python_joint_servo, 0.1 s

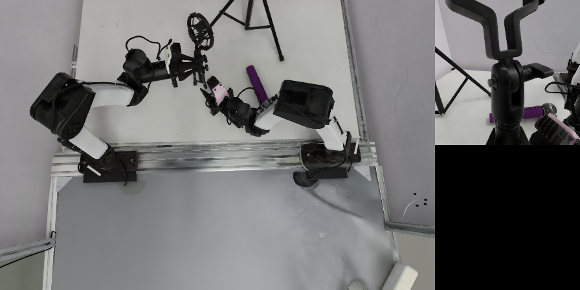R joints 70 126 47 67 29 6, 248 41 83, 75 64 -19, -65 76 0, 29. L joints -36 96 35 60 44 -1, 269 62 219, 17 -99 -2, -99 -17 2, 17. Camera -167 13 990, 22 0 -98, -4 -100 0
right.servo_j([1.225, 2.191, 0.825, 1.165, 0.506, 0.103])
right.gripper.move(0.029)
left.servo_j([-0.625, 1.671, 0.619, 1.048, 0.775, -0.017])
left.gripper.move(0.017)

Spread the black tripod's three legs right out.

right.servo_j([1.229, 2.190, 0.823, 1.176, 0.512, 0.096])
right.gripper.move(0.023)
left.gripper.move(0.000)
